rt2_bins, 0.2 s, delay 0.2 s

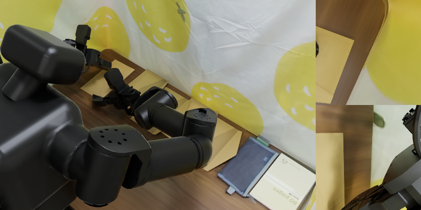R 397 227 24, 12 86 -50, 99 -8 9, 71. L 507 301 28, 62 -1 -79, 30 -92 24, 0. Camera -218 -544 1056, 51 41 -76, 63 -78 0

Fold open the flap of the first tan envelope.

0 127 128 125 128 128 128 90 127 128 124 128 128 128 255
